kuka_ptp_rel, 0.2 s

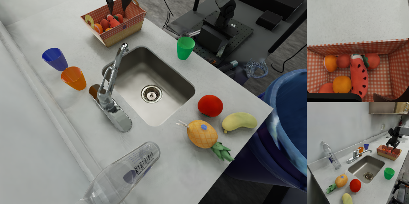R joints -34 136 134 -64 20 57, 427 -320 120, 12 -49 -86, -98 5 -17, 64. Camera 757 289 515, -30 -33 -89, -74 67 0

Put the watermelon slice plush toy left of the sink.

PTP_REL {A1 -0.89, A2 2.41, A3 -0.62, A4 3.33, A5 0.43, A6 -0.22}
GRIP(64.1)
